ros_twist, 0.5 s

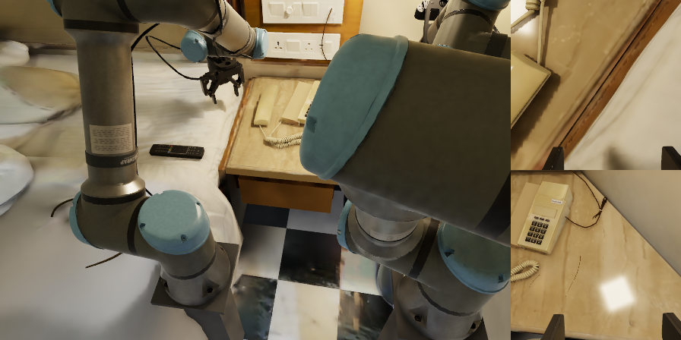R 440 -197 505, 49 12 -87, 8 -99 -9, 76. L 620 324 293, -1 0 -100, -58 82 0, 76. Camera -328 2 1023, 65 17 -74, 17 -98 -8

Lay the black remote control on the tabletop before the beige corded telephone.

right_twist: {linear: {x: 0.000, y: 0.000, z: 0.000}, angular: {x: 0.00, y: 0.00, z: 0.00}}
right_gripper: {position: 0.076}
left_twist: {linear: {x: -0.261, y: 0.154, z: 0.022}, angular: {x: 0.00, y: 0.00, z: 1.17}}
left_gripper: {position: 0.076}
